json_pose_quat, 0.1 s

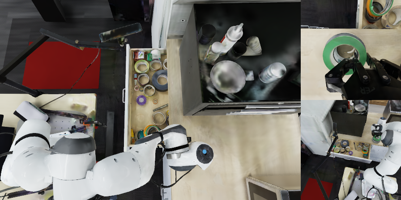R 678 -15 77, -1 0 -100, 1 100 0, 26. Camera 481 37 1091, 0 22 -97, 100 -1 0
{"arm": {"position": [0.678, -0.015, 0.077], "rotation": [0.004, -0.005, -1.000, -0.001], "gripper": 0.026}}

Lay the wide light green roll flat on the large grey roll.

{"arm": {"position": [0.680, -0.017, 0.071], "rotation": [0.002, -0.004, -1.000, 0.002], "gripper": 0.000}}
